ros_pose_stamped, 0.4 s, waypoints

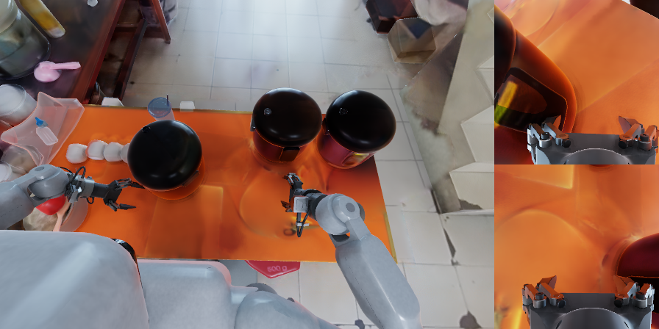R 336 -319 142, 42 27 -87, 90 -1 43, 88. L 307 239 58, 3 -65 -76, -78 46 -43, 89. Camera 107 -175 931, 38 -1 -92, 3 -100 2
right_pose: {position: {x: 0.3361, y: -0.3194, z: 0.1420}, orientation: {x: 0.666, y: 0.699, z: 0.252, w: 0.062}}
right_gripper: {position: 0.0884}
left_pose: {position: {x: 0.3075, y: 0.2392, z: 0.0576}, orientation: {x: 0.411, y: -0.843, z: 0.319, w: 0.138}}
left_gripper: {position: 0.0888}

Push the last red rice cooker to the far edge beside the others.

right_pose: {position: {x: 0.3360, y: -0.3194, z: 0.1421}, orientation: {x: 0.666, y: 0.699, z: 0.252, w: 0.062}}
right_gripper: {position: 0.0894}
left_pose: {position: {x: 0.3166, y: 0.2322, z: 0.0599}, orientation: {x: 0.411, y: -0.843, z: 0.320, w: 0.137}}
left_gripper: {position: 0.0894}
